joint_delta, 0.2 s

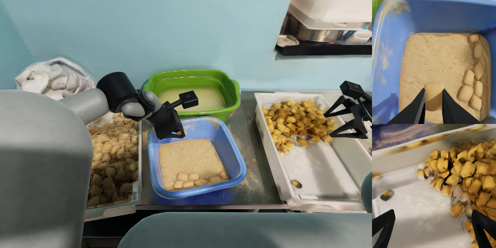R joints 16 79 33 -106 27 11 -85, 466 -396 179, 19 58 -80, 95 -31 0, 89. L joints -27 62 -36 -139 28 55 -37, 436 74 165, 16 -52 -84, -95 -30 0, 17. Torso joints 706. Base. Camera 62 59 585, 70 0 -71, 0 -100 1

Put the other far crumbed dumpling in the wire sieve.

L527594558503621478571497 B500500500
